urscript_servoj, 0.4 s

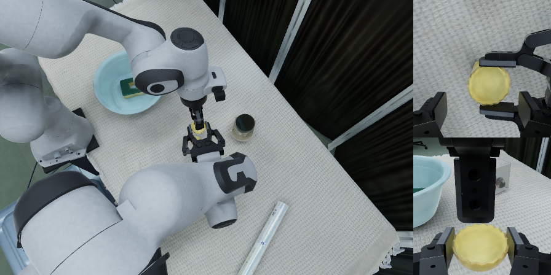R joints 15 7 -3 -156 111 117 152, 388 9 136, 26 90 -34, 96 -28 0, 44. L joints -14 -7 -12 -146 -17 139 -43, 392 31 181, -5 -16 -99, -27 -95 17, 62. Camera 255 -270 1039, 15 25 -96, 87 -49 1
servoj([0.2565, 0.1234, -0.0443, -2.7192, 1.9447, 2.0450, 2.6576]) # right
rq_move(123) # right
servoj([-0.2478, -0.1307, -0.2059, -2.5459, -0.2904, 2.4207, -0.7420]) # left
rq_move(69) # left

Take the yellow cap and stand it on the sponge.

rq_move(243) # right
servoj([-0.2517, -0.1278, -0.2115, -2.5446, -0.2929, 2.4246, -0.7507]) # left
